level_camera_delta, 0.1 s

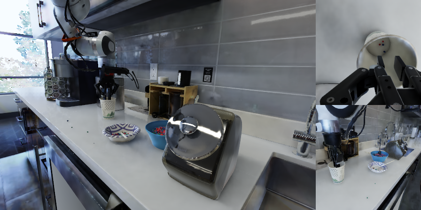R -274 174 871, -2 100 -3, -74 -3 -67, 24. Camera 280, 1 22 98, 100 -3 0

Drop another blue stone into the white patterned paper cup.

R498476498503500498503
